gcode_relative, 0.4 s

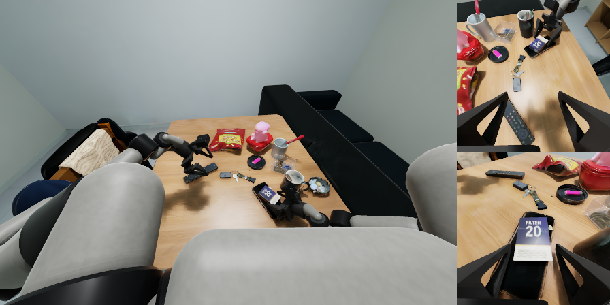R 358 -137 28, 61 59 -53, 69 -72 0, 79. L 440 142 168, -8 -72 -69, -99 12 -1, 89. Base. Camera 67 60 615, 70 0 -71, -1 -100 -1

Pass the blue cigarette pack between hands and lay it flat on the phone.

T1 G91 G1 X-17.7 Y-8.0 Z62.4 A0.6 B0.3 C0.8 S88.2
T2 G91 G1 X0.0 Y0.0 Z0.0 A0.0 B0.0 C0.0 S89.8
